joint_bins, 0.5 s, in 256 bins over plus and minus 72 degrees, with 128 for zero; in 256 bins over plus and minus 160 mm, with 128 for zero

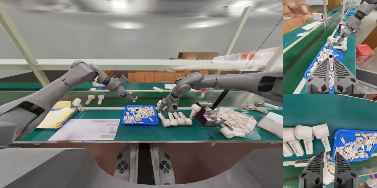R joints 5 -60 -103 -105 -41 33 47, 320 -169 101, 36 17 -92, -6 99 16, 52. L joints 41 54 29 -114 -30 63 -59, 301 83 246, 27 -65 -71, -93 -38 0, 15. Base. Camera -238 27 601, 87 0 -50, 0 -100 0

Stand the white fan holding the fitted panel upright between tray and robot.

125 133 130 128 109 140 128 115 128 128 129 128 127 128 129 0 128 128 128
